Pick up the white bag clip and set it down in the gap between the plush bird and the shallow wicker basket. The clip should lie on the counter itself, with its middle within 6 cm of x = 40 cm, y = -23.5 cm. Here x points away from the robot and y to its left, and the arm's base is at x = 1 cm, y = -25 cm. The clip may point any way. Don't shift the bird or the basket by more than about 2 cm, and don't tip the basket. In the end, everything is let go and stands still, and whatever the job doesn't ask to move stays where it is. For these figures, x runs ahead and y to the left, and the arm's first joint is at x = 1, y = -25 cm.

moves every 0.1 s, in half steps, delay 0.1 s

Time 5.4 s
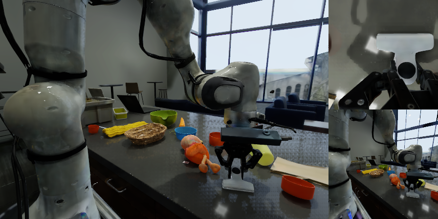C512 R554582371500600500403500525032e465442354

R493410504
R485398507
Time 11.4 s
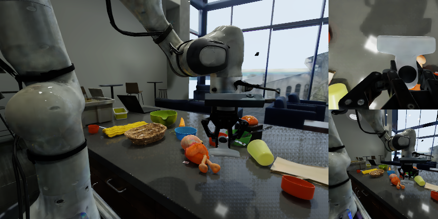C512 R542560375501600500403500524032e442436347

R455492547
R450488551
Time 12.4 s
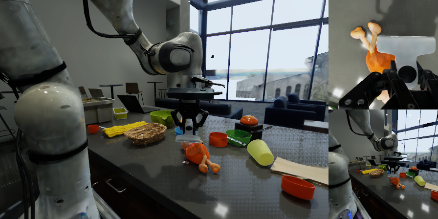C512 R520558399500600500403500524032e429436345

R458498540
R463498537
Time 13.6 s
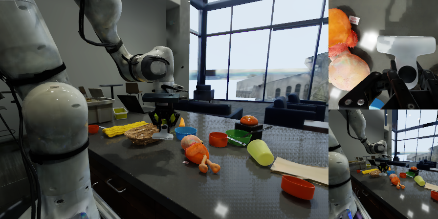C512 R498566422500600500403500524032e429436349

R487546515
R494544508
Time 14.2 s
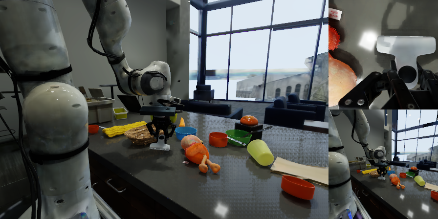C512 R495578425500600500403500524032e438436356

R500524500
R500518500
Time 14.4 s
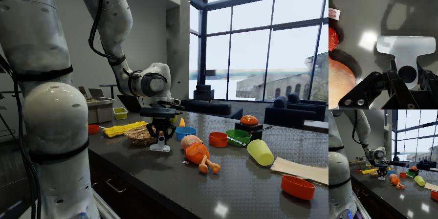C512 R495580425500600500403500524032e439437357

R502512500
R500510500
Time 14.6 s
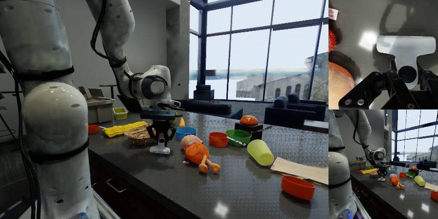C512 R495581425500600500403500524032e441437358

R500514500
R500516500
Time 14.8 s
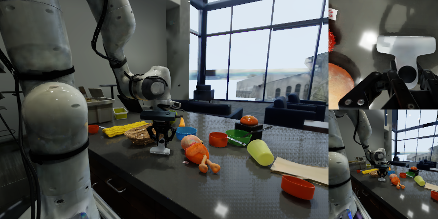C512 R495583425500600500403500524032e442437359

R500512500
R500506500
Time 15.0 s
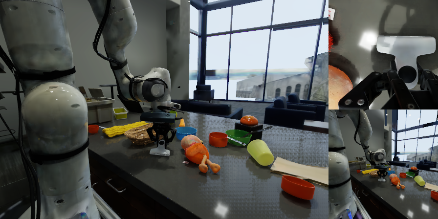C512 R495584425500600500403500524032e443437360

hold
hold
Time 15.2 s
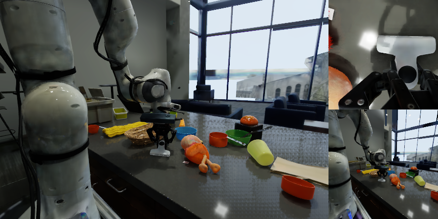C512 R495585425500600500403500524032e444437360

hold
hold
R500498500500500500521
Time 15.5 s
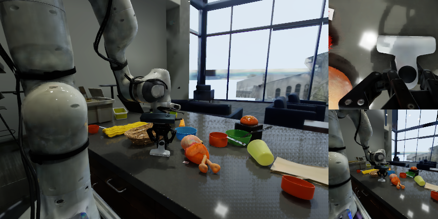C512 R495585425500600500403500524032e444437360

R500498500500500500521
R500496500500500500521
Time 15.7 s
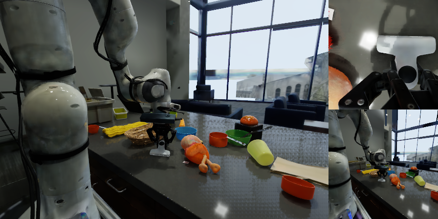C512 R495584425500600500403500524035e444437360

R500496498500500500513
R500476498500500500505
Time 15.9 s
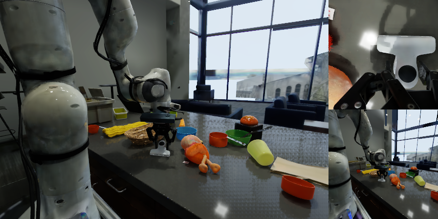C512 R495584425501600500403500524050e443437360

R500460498
R498424499
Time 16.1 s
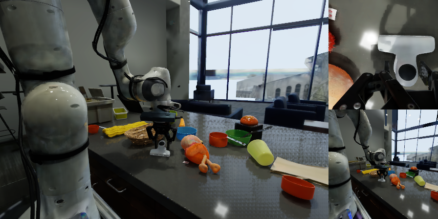C512 R495582425501600500403501524052e441437358

R496404501
R496386501500498502535
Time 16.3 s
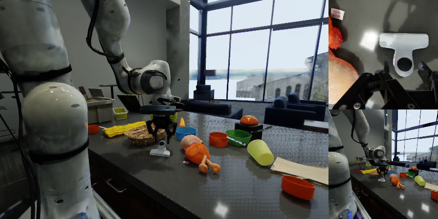C512 R495574425501600500403501524052e434436354

R496386499500498502535
R496436499500500502531
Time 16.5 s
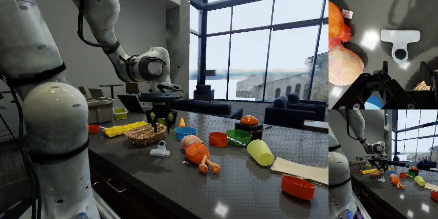C512 R495561425502600500403501524060e427436348

R496484501499500502522
R499514502499500502513
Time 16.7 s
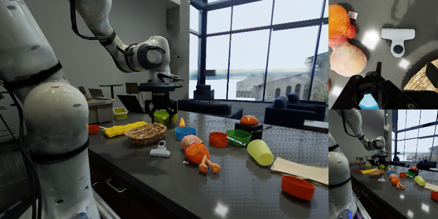C512 R495555425501600500403501524078e423437345

R501504504
R500496502
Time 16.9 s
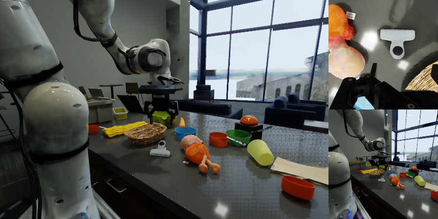C512 R495557425501600500403501524087e424437346

hold
hold
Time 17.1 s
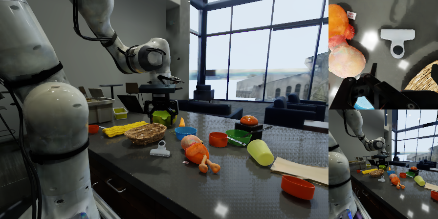C512 R495556425501600500403501524087e424437345

hold
hold
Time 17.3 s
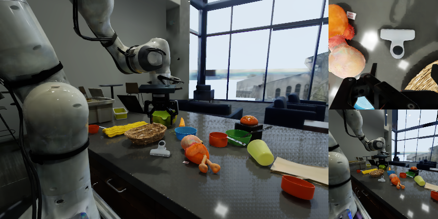C512 R495556425501600500403501524087e424437345

hold
hold
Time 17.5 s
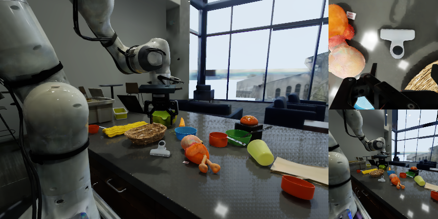C512 R495557425501600500403501524087e424437346

hold
hold
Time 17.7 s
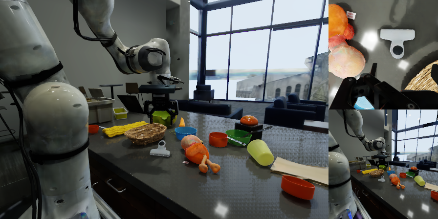C512 R495557425501600500403501524087e424437346

hold
hold
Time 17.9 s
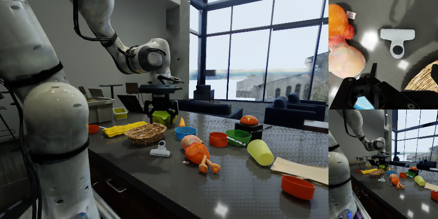C512 R495557425501600500403501524087e424437346

hold
hold
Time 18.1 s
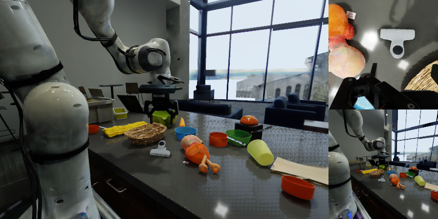C512 R495557425501600500403501524087e424437346

hold
hold
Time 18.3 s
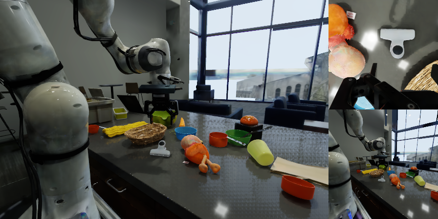C512 R495557425501600500403501524087e424437346

done
